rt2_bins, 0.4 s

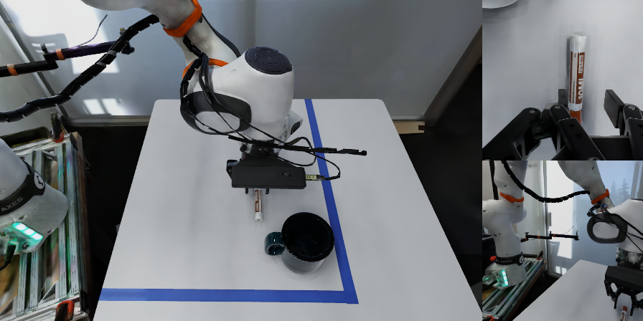R 496 -141 55, 0 1 -100, -92 40 0, 44. Camera 319 -480 631, 24 58 -78, 93 -37 0

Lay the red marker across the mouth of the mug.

0 128 128 114 127 127 129 126
